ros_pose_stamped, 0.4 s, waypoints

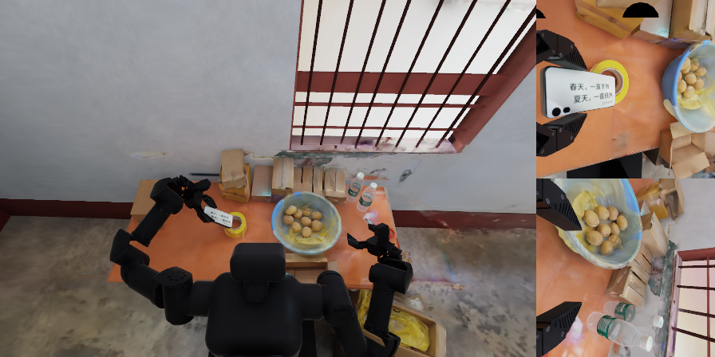R 374 -433 175, 74 35 -58, 41 -91 -3, 108. L 451 235 163, -10 -48 -87, -99 1 11, 73. Camera -191 -43 1388, 57 1 -82, 1 -100 -1
right_pose: {position: {x: 0.3741, y: -0.4327, z: 0.1749}, orientation: {x: -0.869, y: -0.180, z: -0.447, w: 0.107}}
right_gripper: {position: 0.1078}
left_pose: {position: {x: 0.4514, y: 0.2349, z: 0.1635}, orientation: {x: 0.691, y: -0.678, z: 0.134, w: 0.212}}
left_gripper: {position: 0.0727}

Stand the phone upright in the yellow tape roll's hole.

left_pose: {position: {x: 0.4692, y: 0.1833, z: 0.1978}, orientation: {x: 0.687, y: -0.725, z: -0.005, w: 0.049}}
left_gripper: {position: 0.0318}
